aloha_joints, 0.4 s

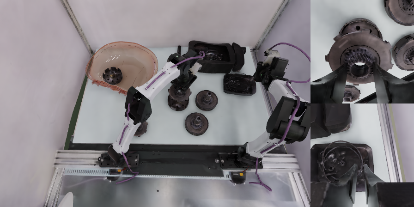R joints -20 96 63 -4 -8 -6, 440 -436 133, 80 -13 -59, -16 -99 -1, 12. L joints -43 132 132 -73 1 0, 352 -18 142, 22 -20 -96, -68 -74 0, 44. Camera -156 64 950, 46 6 -88, 2 -100 -6
[-0.747, 2.310, 2.309, -1.277, 0.011, 0.000, 0.51, -0.346, 1.675, 1.105, -0.076, -0.137, -0.103, 0.14]

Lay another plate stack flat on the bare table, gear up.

[-0.748, 2.300, 2.321, -1.282, 0.012, -0.001, 0.00, -0.346, 1.675, 1.105, -0.076, -0.138, -0.103, 0.14]
